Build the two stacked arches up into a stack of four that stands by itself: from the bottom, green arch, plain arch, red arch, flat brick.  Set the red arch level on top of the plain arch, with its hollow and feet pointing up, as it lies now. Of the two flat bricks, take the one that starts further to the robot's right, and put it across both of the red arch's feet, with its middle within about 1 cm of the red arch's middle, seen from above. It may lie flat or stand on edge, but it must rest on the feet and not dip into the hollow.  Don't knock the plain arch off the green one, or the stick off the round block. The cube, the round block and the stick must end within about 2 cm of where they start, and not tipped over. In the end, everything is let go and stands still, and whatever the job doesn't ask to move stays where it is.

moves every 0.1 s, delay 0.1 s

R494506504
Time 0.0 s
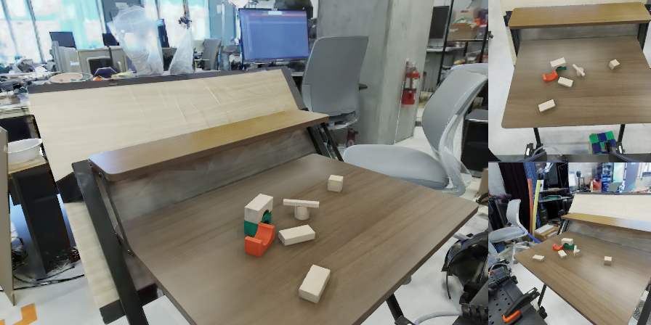C521 R568514333454566560579498562073

R488513508500499500500
R479523514501497501500
R473534518500496500500
R477537515498496499500
R475538515499496499500
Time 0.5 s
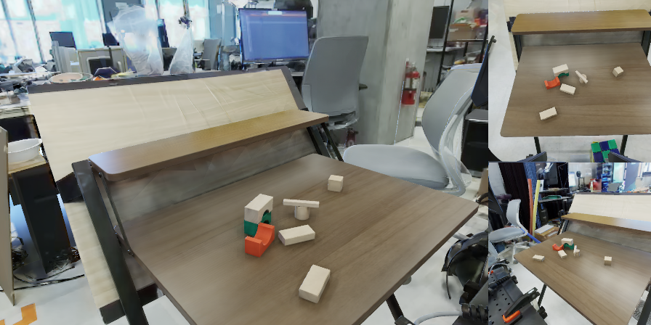C521 R561519338452564560577498563073

R473535516500494501500
R469537518501493502500
R477532513500494501500
R476533512500493501500
R474533512501492501500
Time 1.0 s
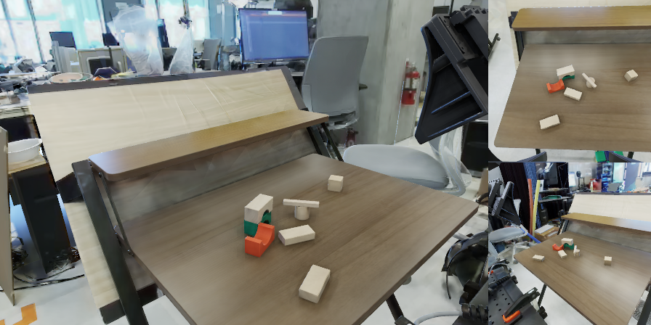C521 R553528344448562559574499567073

R469538515501491501500
R476536510500493500500
R476536510500492500500
R475535511501492501500
R470539515501491501500
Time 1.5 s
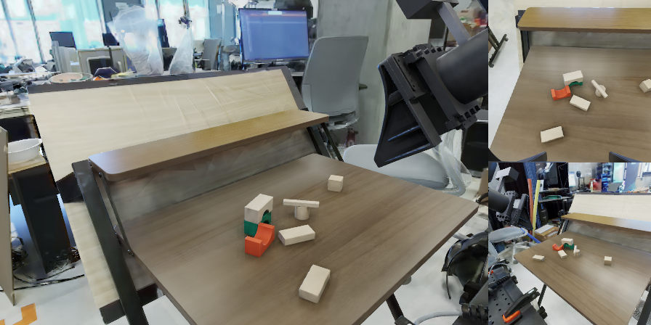C521 R544536349443559556570499572073

R476534509500492500500
R475531510501492501500
R472525514503491503500
R466528518504490504500
R473525513502492502500
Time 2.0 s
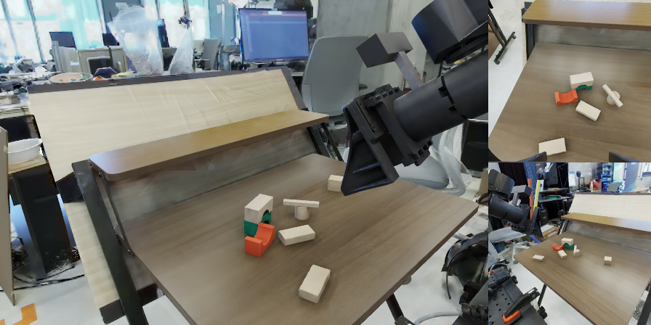C521 R534550356437558552563500577073

R474526512502492502500
R472525513502492502500
R466529518503491503500
R474527511502493502500
R476531509501493501500
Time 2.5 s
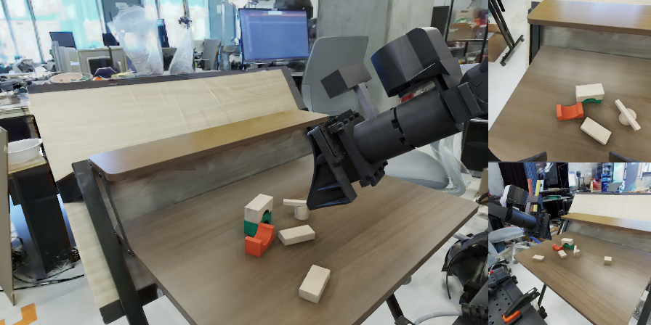C521 R525558362432555549558500581073

R474531510501493501500
R470531514501493501500
R479527508500494500500
R483526504500495500500
R485524503500495500500
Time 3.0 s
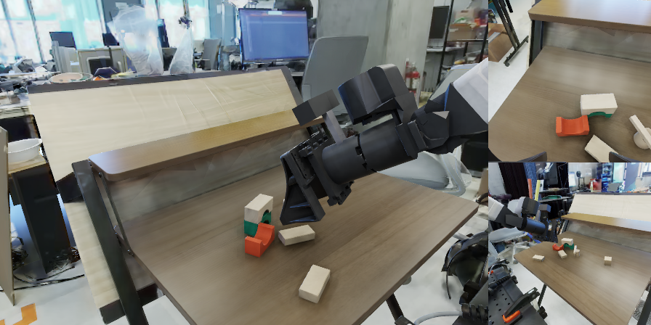C521 R517566367429553546554499584073

R484524505500496500500
R486525503499496499500
R490523500498497499500
R491522499498497498500
R492521498498497498500
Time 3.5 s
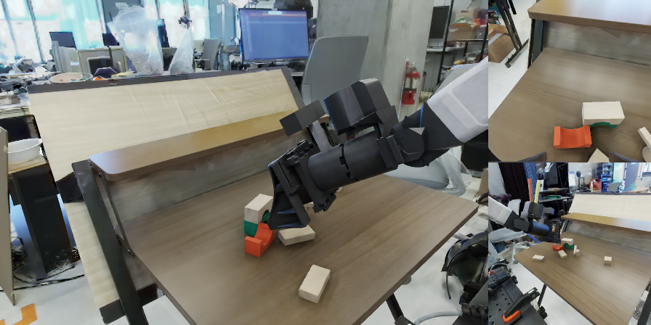C521 R512570370427551545552499585073

R492522498498497498500
R493524496498498498500
R494525496497498498500
R495524496497498497500
R497521496498498498500
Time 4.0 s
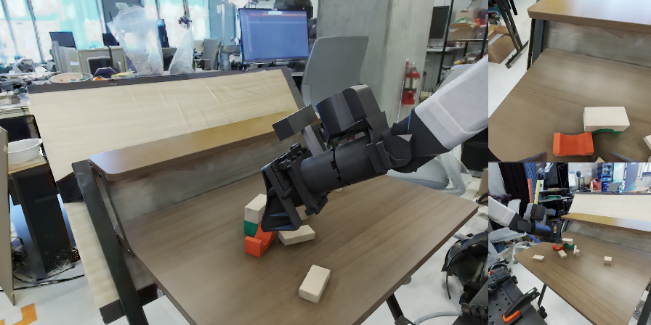C521 R509572372426550545551499586073

R499518495498498498500
R500518494497498497500
R500519494497498497500
R500518494497498497500
R501518494497499497500
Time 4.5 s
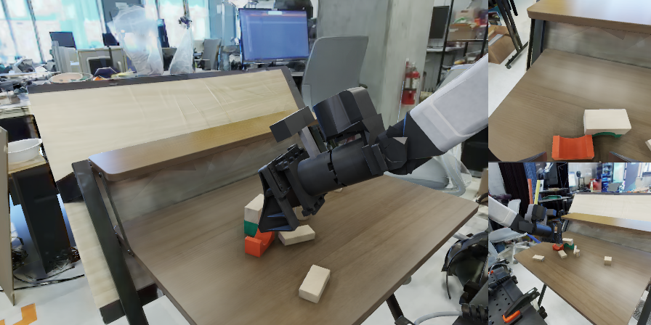C521 R509573372426550545551499586073

R501514494498499498500
R501507496
R501503498
R502502499
R502501499
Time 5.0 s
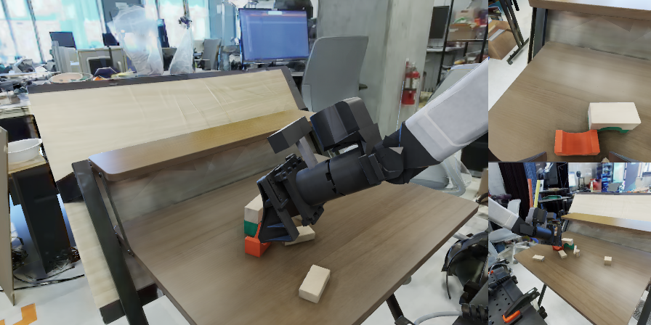C521 R509576371426552543550499587073

R502501499
R502502499
R502502499
R502502499
R502502499
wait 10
R495498502
R492498504501500501500
R491498505
R489498507502499502500
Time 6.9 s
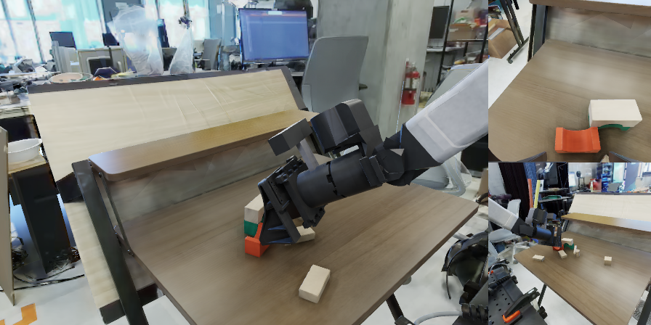C521 R509577370426552543550499587073

R487499507
R486500506
R488500505
R489500503
R489500503501499501500
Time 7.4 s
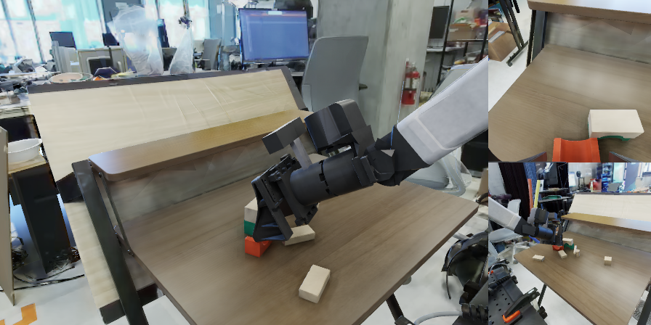C521 R506577372425551543549499587073

R491501503
R493502502
R494501501
R494500502
R494500502
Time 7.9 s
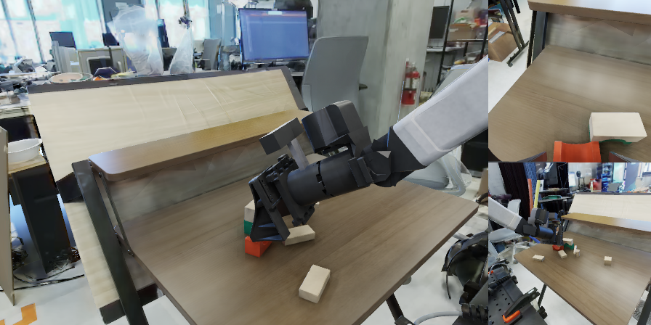C521 R505577373425550543549499587073

R494499502
R495500501
R497500500
hold
hold
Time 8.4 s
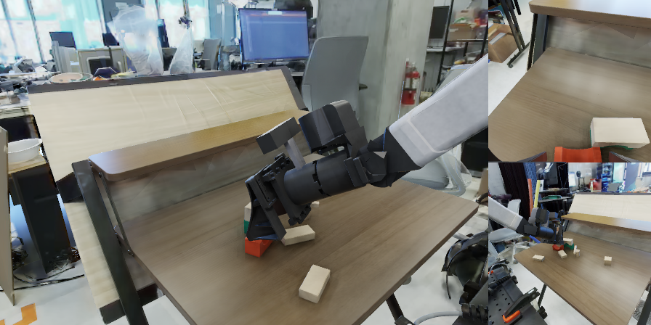C521 R503577373424549543549498587073

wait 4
R500503500
R500506500
R500510500499500499500
R499512501
R499510501
R499509501499500500500
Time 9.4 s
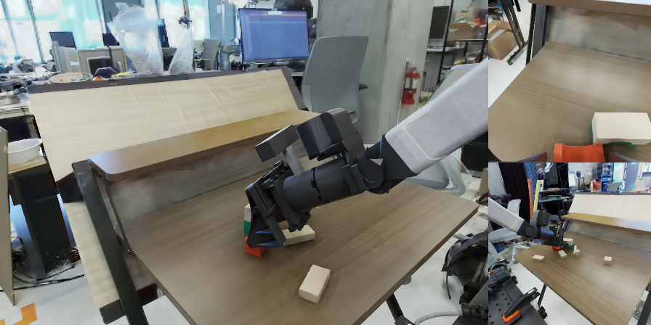C521 R504581373425552542549499587073

R499505501
R498503502
hold
R499499502
R500498501501500500473
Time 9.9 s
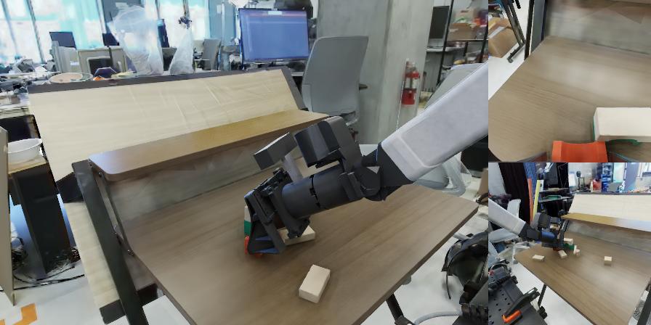C521 R504583373426552542548499587073

R500498501501500500473
R499498501501500500486
R500497501501500500492
R500497502501501500492
R500498501501501500492
R500489501501501501490
R500480501502500502490
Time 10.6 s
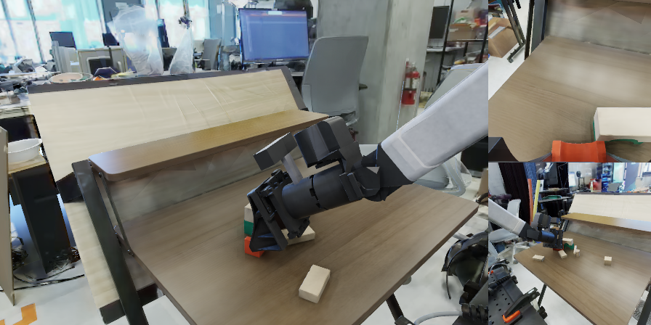C521 R503583373426552541548499588055

R502467499503500503490
R505454496504501504490
R511438497503501503490
R514426500503502503490
R514438511501502501490
